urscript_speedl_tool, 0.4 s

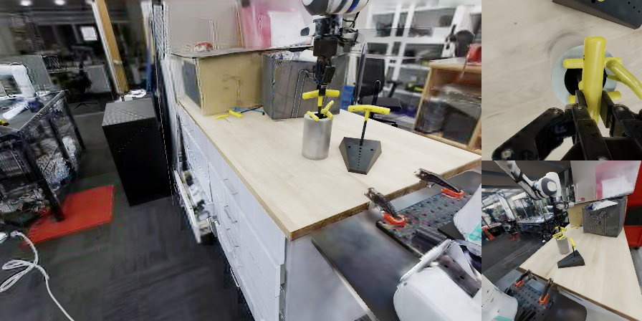R 269 206 848, -1 100 -7, 9 -7 -99, 19. Camera 445, -3 48 88, 100 6 0

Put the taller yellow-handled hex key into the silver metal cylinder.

speedl(in_tool([0.000, 0.000, 0.032, 0.00, 0.00, 0.00]), a=5)
rq_move(254)
